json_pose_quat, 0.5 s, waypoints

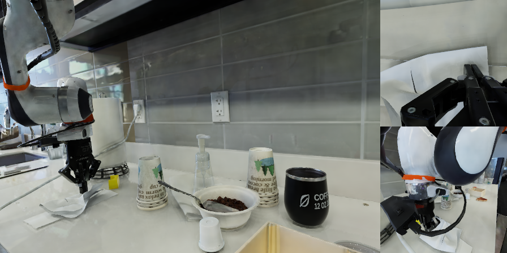R 415 -352 31, 1 0 -100, 24 -97 0, 4. Camera -311 -142 275, 72 -69 -9, -70 -72 -6
{"arm": {"position": [0.415, -0.352, 0.031], "rotation": [0.002, -0.992, -0.123, -0.004], "gripper": 0.004}}

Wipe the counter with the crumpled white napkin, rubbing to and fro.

{"arm": {"position": [0.412, -0.346, 0.019], "rotation": [0.003, -0.992, -0.126, -0.001]}}
